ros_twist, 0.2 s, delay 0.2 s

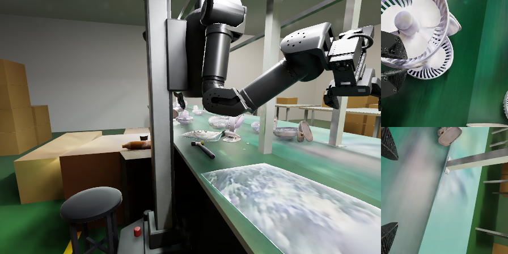R 378 -437 210, 75 32 -58, 39 -92 0, 92. L 61 645 151, 32 39 -86, 33 -90 -29, 14. Camera -282 -860 264, 26 95 -18, 96 -26 -1

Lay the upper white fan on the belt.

right_twist: {linear: {x: 0.000, y: 0.000, z: 0.000}, angular: {x: 0.00, y: 0.00, z: 0.00}}
right_gripper: {position: 0.092}
left_twist: {linear: {x: 0.004, y: 0.000, z: 0.001}, angular: {x: 0.00, y: 0.00, z: 0.00}}
left_gripper: {position: 0.000}
